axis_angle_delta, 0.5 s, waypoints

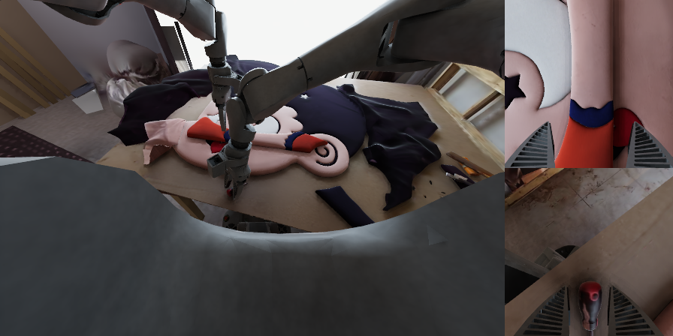R 50 114 26, -15 21 -97, 81 58 0, 55. L 375 148 124, 0 1 -100, -98 19 0, 108. Base. Head 0 54. Camera -227 27 557, 60 0 -80, 0 -100 0

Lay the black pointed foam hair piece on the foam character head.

right position: 1.5 -2.2 9.7; rotation: -0.43 0.88 -0.21 0.1; gripper: 5.6
left position: 0.0 0.0 0.0; gripper: 10.8
base: 0.0 0.0 0.0
